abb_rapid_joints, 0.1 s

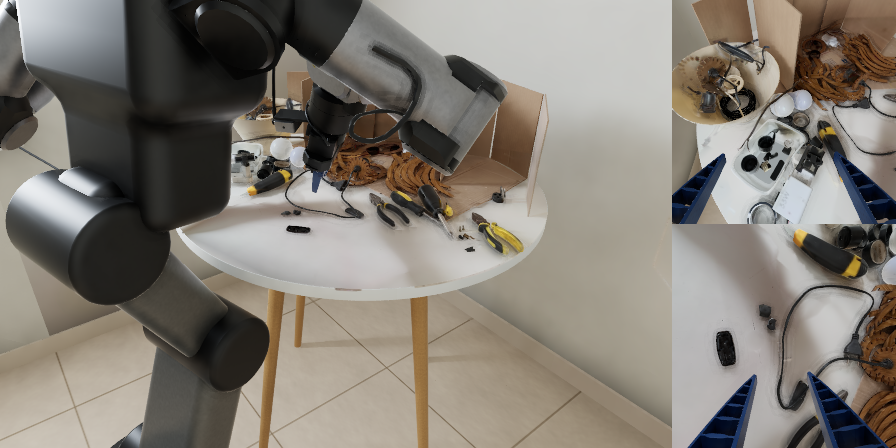R joints -44 -46 52 -124 129 -77 55, 305 -29 97, 16 36 -92, 91 31 28, 49. L joints 23 28 28 -142 -121 -65 -76, 332 312 193, 77 -23 -59, -26 -97 3, 101. Camera -418 -636 525, 69 54 -49, 62 -79 0
T_ROB_R: MoveAbsJ [-44.3,-46.3,52.5,-124.2,128.6,-76.9,54.6], vmax, fine, tool0;
T_ROB_R: g_MoveTo 49.0;
T_ROB_L: MoveAbsJ [22.8,28.2,28.3,-141.6,-120.6,-65.3,-76.1], vmax, fine, tool0;
T_ROB_L: g_MoveTo 101.0;

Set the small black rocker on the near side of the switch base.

T_ROB_R: MoveAbsJ [-50.2,-44.7,57.3,-120.6,126.6,-77.4,52.3], vmax, fine, tool0;
T_ROB_R: g_MoveTo 43.6;
